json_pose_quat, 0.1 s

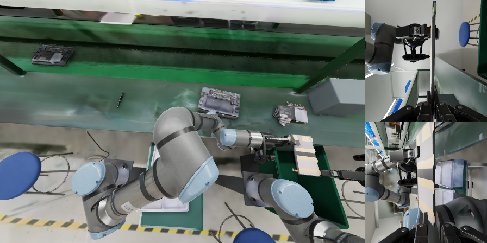R 98 -541 206, 4 95 -32, 0 -32 -95, 17. L 212 -458 203, 0 -100 -1, 0 1 -100, 6. Camera 59 36 752, 35 2 -93, 9 -100 1
{"right": {"position": [0.098, -0.541, 0.206], "rotation": [0.584, -0.811, 0.009, -0.015], "gripper": 0.017}, "left": {"position": [0.212, -0.458, 0.203], "rotation": [0.002, -0.001, 0.710, -0.705], "gripper": 0.006}}

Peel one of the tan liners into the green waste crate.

{"right": {"position": [0.098, -0.542, 0.217], "rotation": [0.584, -0.811, 0.009, -0.016]}, "left": {"rotation": [0.001, -0.002, 0.710, -0.704], "gripper": 0.000}}
